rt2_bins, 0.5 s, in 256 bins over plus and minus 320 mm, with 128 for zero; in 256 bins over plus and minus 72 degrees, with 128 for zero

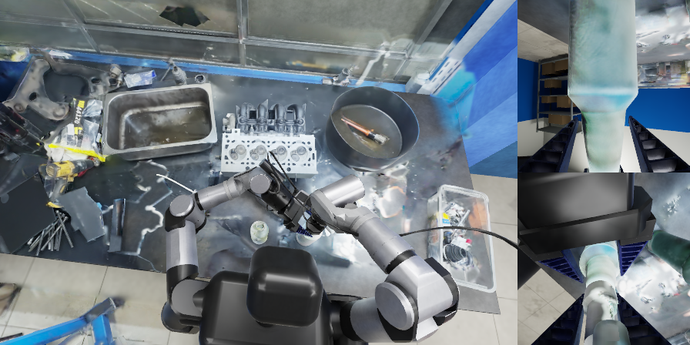R 277 -161 255, -1 0 -100, 79 -61 0, 36. L 279 -159 196, -41 -76 -50, 88 -47 -1, 61. Camera 62 36 1165, 39 3 -92, 10 -99 1

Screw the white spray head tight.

0 128 128 128 128 128 101 255 128 128 128 128 128 128 215
